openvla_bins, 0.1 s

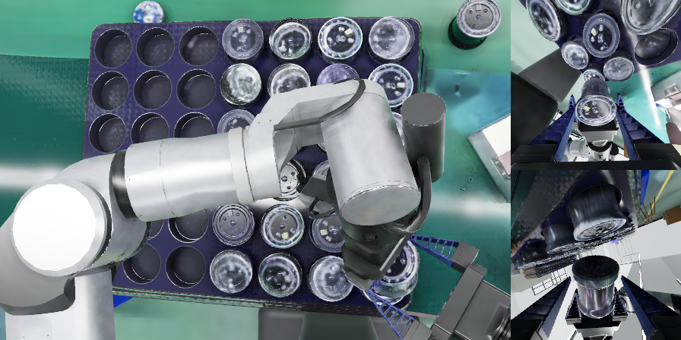R 191 137 658, -77 -43 48, -59 77 -25, 96. L 184 123 633, 28 49 82, 61 -75 24, 71. Camera 901, -16 -7 -98

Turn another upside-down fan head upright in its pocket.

128 128 128 128 128 128 237 124 125 132 128 128 128 136
